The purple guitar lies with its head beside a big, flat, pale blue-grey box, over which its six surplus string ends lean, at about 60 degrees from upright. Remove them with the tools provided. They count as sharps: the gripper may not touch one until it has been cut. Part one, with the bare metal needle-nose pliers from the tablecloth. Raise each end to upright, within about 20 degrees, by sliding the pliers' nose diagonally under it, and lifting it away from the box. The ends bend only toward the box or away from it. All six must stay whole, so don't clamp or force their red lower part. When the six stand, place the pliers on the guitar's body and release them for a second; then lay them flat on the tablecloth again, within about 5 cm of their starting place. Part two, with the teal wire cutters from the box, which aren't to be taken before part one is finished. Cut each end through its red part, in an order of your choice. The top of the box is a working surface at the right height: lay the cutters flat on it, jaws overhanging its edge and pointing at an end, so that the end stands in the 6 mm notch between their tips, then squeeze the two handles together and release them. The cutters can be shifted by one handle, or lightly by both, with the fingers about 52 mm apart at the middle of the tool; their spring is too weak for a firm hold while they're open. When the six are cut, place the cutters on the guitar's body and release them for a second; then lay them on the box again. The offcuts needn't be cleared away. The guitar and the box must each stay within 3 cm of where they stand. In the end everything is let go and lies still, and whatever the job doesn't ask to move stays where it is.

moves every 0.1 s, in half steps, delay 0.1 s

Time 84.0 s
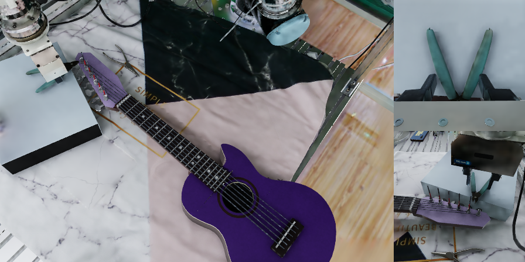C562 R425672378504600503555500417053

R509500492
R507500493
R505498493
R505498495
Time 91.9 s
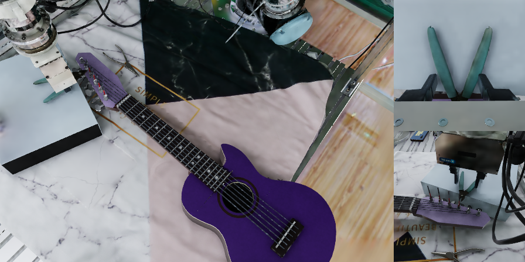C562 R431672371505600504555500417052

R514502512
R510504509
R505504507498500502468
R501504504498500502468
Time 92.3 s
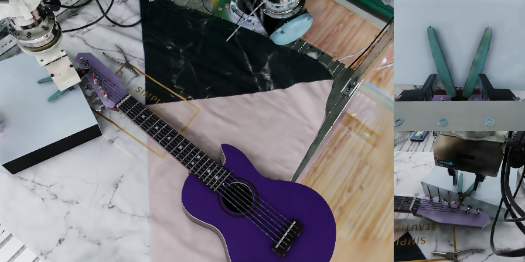C562 R433672373505600504555500417047

R500502502498500500477
R500502502500500500478
R500502502500500500478
R498494500
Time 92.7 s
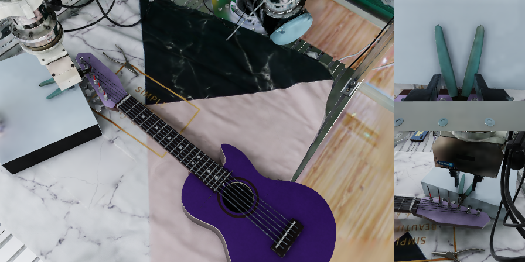C562 R433673373505600503555500417042

R496486501
R493484497
R489484494
R484492489
R481502483
R485506482
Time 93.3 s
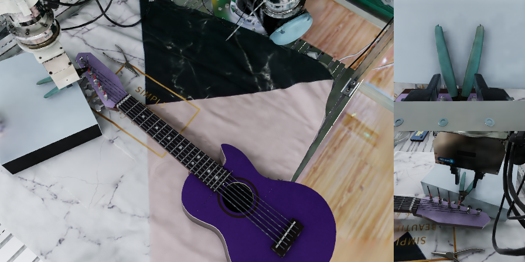C562 R432671372504600503555500417042

R489512482
R493516481
R495514485
R496512489497498505490
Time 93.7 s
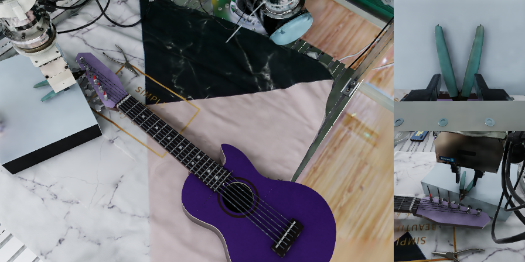C562 R430672371504600503555500417042

R496508490493498509490
R497508494493498509514
R499506496495498507509
R500504498497498505507
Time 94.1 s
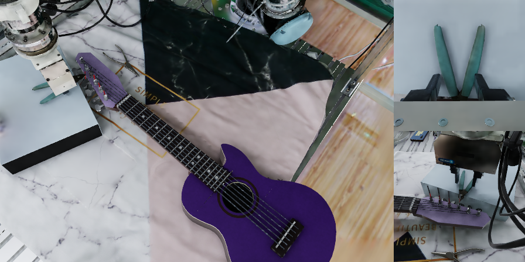C562 R430673369502600501556500417047

hold
hold
hold
R500496498
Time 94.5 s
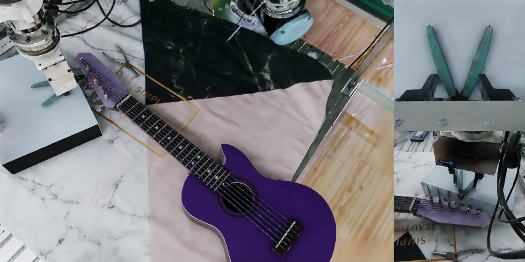C562 R430674369500600500556500417052

R500490498
R503490495502500498500
R505490493503500495500
R509492490505500493500
R510496490505502493500
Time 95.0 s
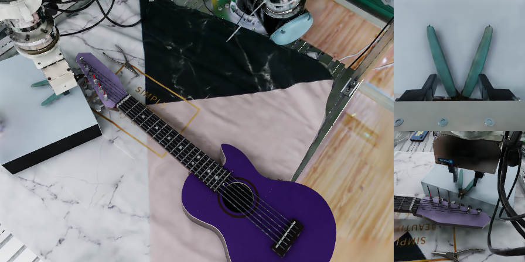C562 R430672369501600501556500417051

R510500490505500493500
R510500490505500493500
R509502490
R509502490
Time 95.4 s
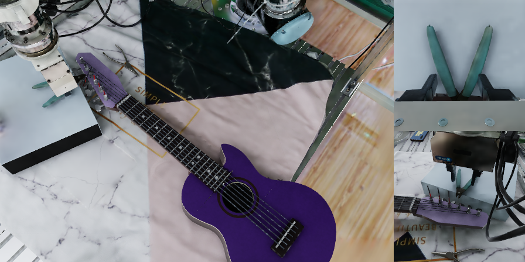C562 R431672368504600502556500417051

R507502493
R507502493
R507502493
R507502493
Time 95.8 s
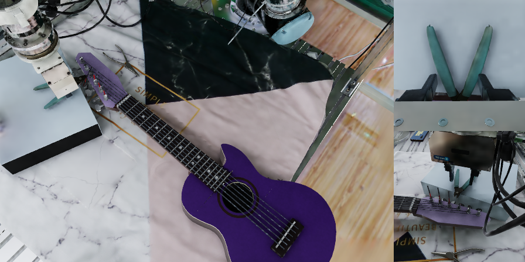C562 R432672367505600503556500417051

R507502493
R507502493
R507502493
R507502493
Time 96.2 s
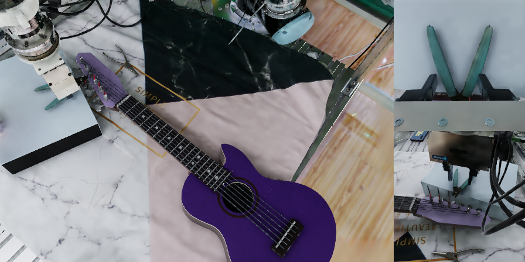C562 R433672366505600503556500417051

R507502493
R507502495
R505502495
R504502497
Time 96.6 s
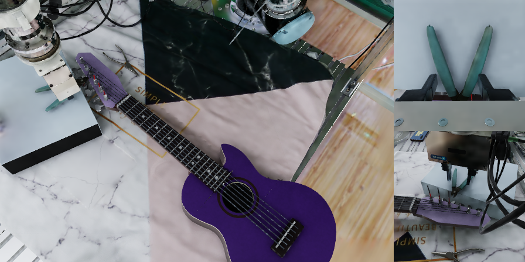C562 R433672366505600503556500417051

R504502497
hold
hold
hold
hold
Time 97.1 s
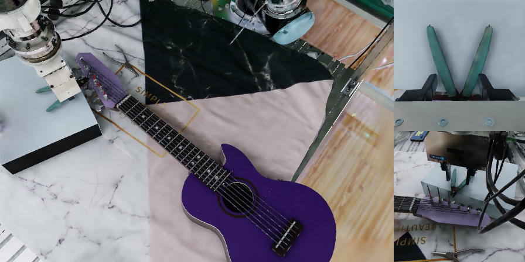C562 R434672365505600503556500417051

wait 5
R500498502
R505500503
R509500505
R514500508
R516498511
R518498513
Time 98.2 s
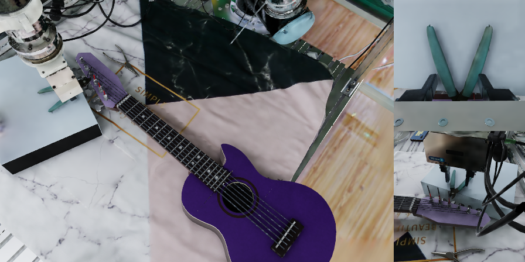C562 R435673366505600504556500417051

R514500512
R510500509
R505500505498500502468
R503500504498500502468
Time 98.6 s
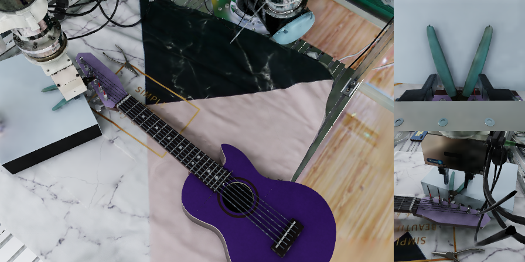C562 R437673367505600504556500417048

R502500502498500500476
R500500502500500500476
R500500500500502500476
R498492500
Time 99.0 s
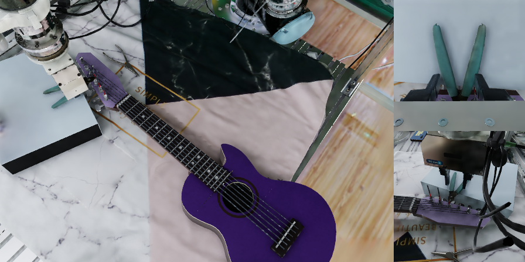C562 R437673367505600503556500417044

R498484498
R493482495
R489484494
R485492486
R482502481
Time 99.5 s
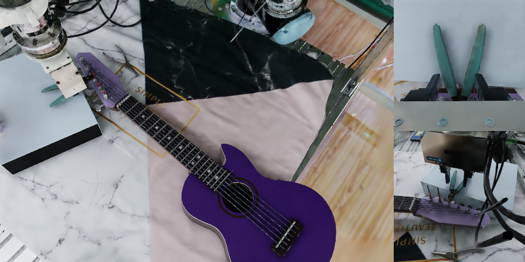C562 R436671367504600503556500417044

R484506480
R488512480
R493516481
R495516485
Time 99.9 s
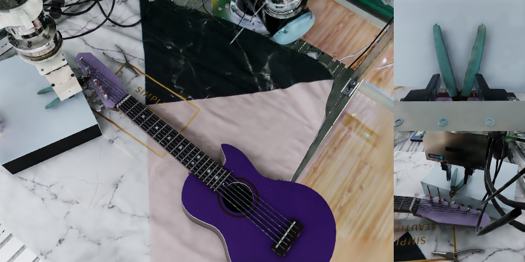C562 R434671365504600503556500417043

R496514489497500505490
R496510490493502509490
R499508494493502509514
R501506494495502507507
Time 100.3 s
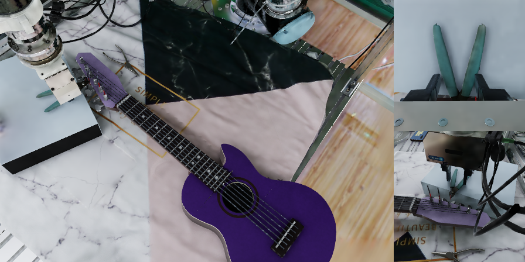C562 R434673364503600502555500417044

R501504496497502505505
R502504498
hold
hold
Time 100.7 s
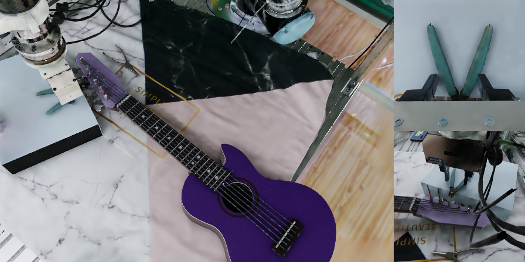C562 R434673364500600500555500416051

R500496498
R500490498
R503490493502500498500
R505490493503500495500
